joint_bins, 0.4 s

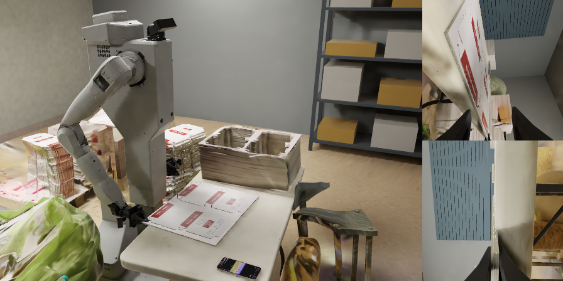R joints 45 -6 2 79 -113 11 58, 172 -325 3, 94 -33 0, 0 0 -100, 6. L joints -53 17 -13 -90 82 0 55, 119 146 57, 89 -46 0, -3 -8 100, 39. Camera 1015 -1711 997, -33 88 -34, 94 35 0

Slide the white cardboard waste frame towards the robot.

130 108 124 122 127 107 131 0 128 128 128 128 128 128 128 112
